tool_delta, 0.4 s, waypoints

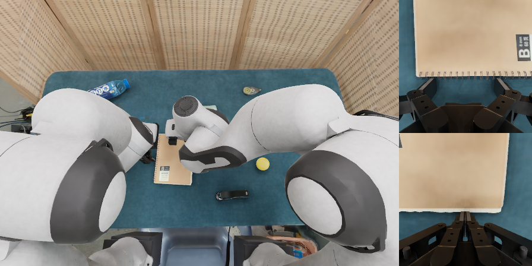R -11 842 281, 7 100 -1, 3 1 100, 1. L -183 866 272, 25 97 -1, -3 -1 -100, 85. Camera 875, 1 93 37, 100 -1 0

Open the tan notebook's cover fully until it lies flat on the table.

R501503499500500500499 L496497503501498500501
